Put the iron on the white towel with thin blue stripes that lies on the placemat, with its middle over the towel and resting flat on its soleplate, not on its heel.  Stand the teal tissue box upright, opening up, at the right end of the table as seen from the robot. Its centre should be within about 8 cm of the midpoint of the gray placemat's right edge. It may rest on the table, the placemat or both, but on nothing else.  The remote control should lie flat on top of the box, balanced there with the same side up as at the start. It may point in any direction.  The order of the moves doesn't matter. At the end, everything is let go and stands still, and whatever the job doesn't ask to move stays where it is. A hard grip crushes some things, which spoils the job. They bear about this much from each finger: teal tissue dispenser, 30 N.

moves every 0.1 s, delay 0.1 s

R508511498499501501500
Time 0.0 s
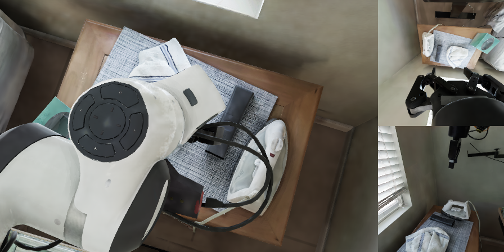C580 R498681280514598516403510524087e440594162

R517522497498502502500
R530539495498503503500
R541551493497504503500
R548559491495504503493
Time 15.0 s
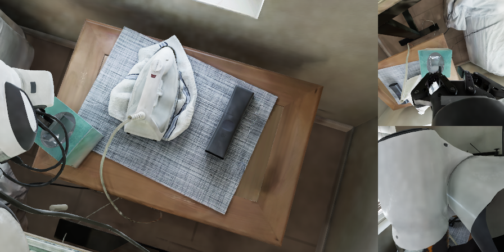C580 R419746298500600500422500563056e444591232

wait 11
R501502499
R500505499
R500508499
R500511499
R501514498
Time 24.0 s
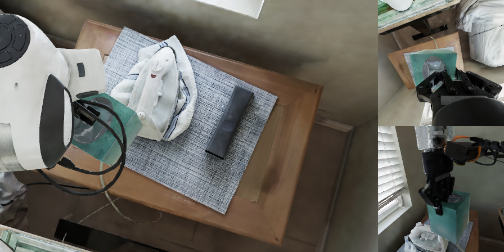C580 R455706290498600499415499553026e458585186

R578501485501490498500
R577506485501490498500
R577510486501490498500
R576519487501491498500
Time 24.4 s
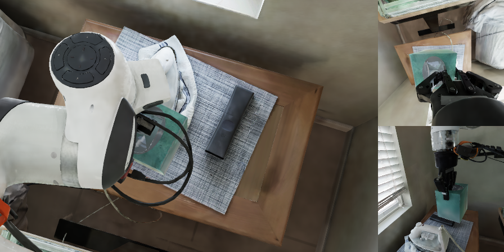C580 R475707286498600499411499545026e460586182

R575525489501491498500
R574535492501491497500
R574542493500491497500
R575546493499491496500
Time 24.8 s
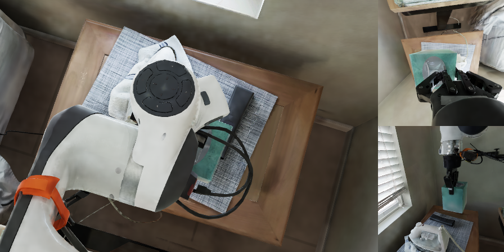C580 R495712280497600501407496538026e462586184

R577548493499492495500
R579548495498492495500
R579549496498492496500
R573551498498492495500
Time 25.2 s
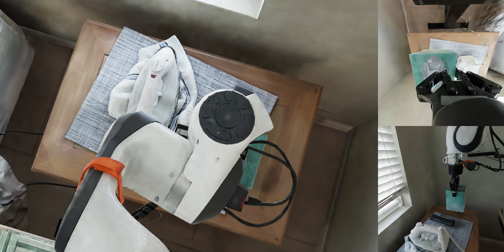C580 R513724276496600502405495530026e466585199

R568554499497493494500
R554558501496494493500
R543561502496496493500
R533561502495497493500
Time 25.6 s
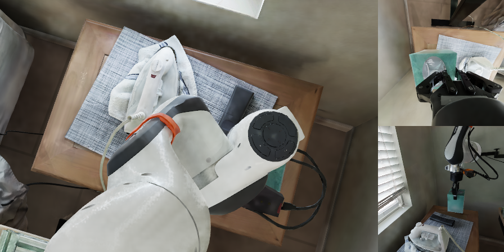C580 R526738274495600504403494525026e469588220

R526560502496498494500
R522549502496498495500
R521538502497499495500
R520528503498499495500
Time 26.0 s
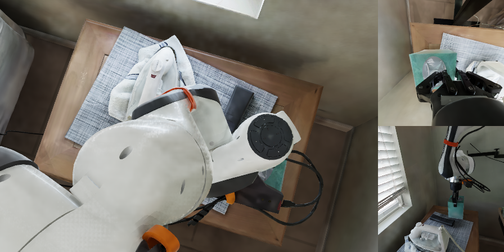C580 R529753274496600501403496524026e473596238

R519522504500500495500
R518515503500500496500
R517510502500500496500
R517507502499499496500
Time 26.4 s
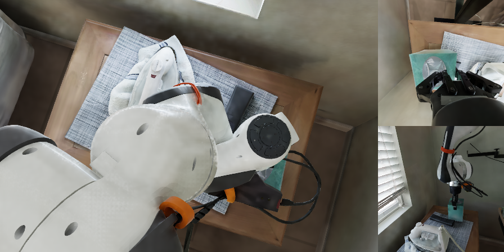C580 R529758274496600500403496524026e476599243

R516505502499499495500
R515505502499499495500
R514505501499499496500
R512505500499499496500
